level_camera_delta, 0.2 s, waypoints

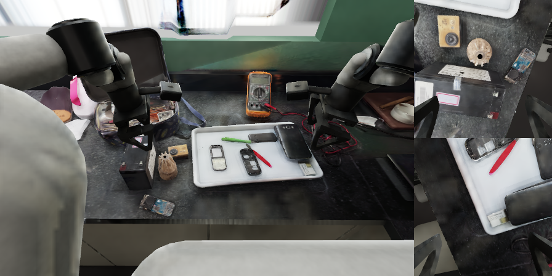R 259 344 349, -17 98 1, 26 3 97, 89. L -143 345 347, 17 99 1, 25 -4 -97, 89. Base. Camera 523, 0 72 69, 100 -1 0

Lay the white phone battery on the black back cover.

R500500500500500500500 L500500500500500500501 B510499500
